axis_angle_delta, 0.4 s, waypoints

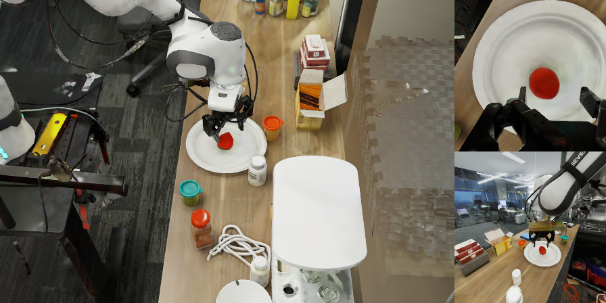R 626 -1 51, 1 0 -100, 81 58 1, 67. Camera 684 -959 1147, -4 63 -77, 100 6 0

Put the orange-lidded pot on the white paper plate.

position: 3.6 1.6 5.5; rotation: 0.00 0.05 1.00 14.0; gripper: 7.3
